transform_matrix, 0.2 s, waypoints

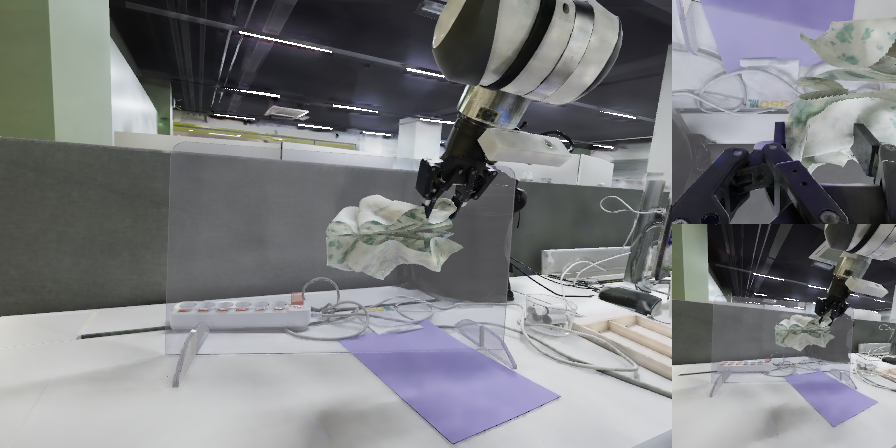R 502 -56 303, 49 -3 -87, 4 100 -1, 53. Camera 43 345 341, 91 -41 -12, -40 -91 6
matrix: -0.868 0.037 0.495 0.502 0.028 0.999 -0.026 -0.056 -0.495 -0.009 -0.869 0.303; gripper: 0.053

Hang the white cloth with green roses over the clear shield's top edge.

matrix: -0.798 0.209 0.565 0.506 0.187 0.978 -0.097 -0.060 -0.573 0.029 -0.819 0.386; gripper: 0.013
